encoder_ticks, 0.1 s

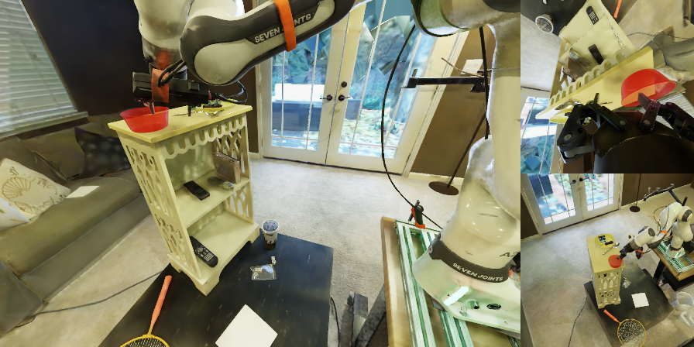R joints -3 17 18 -89 -41 130 80, 765 92 778, 55 -30 -78, 66 73 19, 85. Camera 295 474 902, 39 -76 -52, -90 -44 -4
2016,2239,2258,1039,1576,3526,2960,85

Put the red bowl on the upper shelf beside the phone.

2012,2246,2256,1041,1571,3551,2964,44
